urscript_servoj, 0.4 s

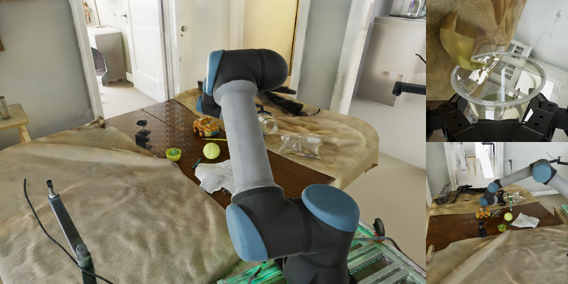R joints -197 -32 59 -52 -151 45, 591 -271 85, -68 -71 -20, 15 -40 90, 79. Camera -331 437 652, 78 -39 -49, -45 -89 0
servoj([-3.4450, -0.5591, 1.0325, -0.9123, -2.6413, 0.7811])
rq_move(17)

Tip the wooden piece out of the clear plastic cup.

servoj([-3.4436, -0.5691, 1.0503, -0.9187, -2.6407, 0.7821])
rq_move(16)
